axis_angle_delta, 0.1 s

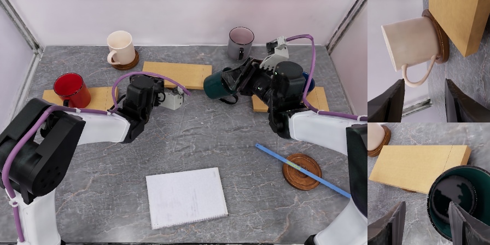R 482 -141 146, 87 45 -20, 28 -79 -55, 40. L 513 136 88, 93 -8 -37, -36 5 -93, 34. Camera 1 -5 718, 49 0 -87, 0 -100 -1

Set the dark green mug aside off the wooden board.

right position: 2.1 1.8 -2.7; rotation: 0.24 0.35 -0.90 1.7; gripper: 4.0
left gripper: 3.5
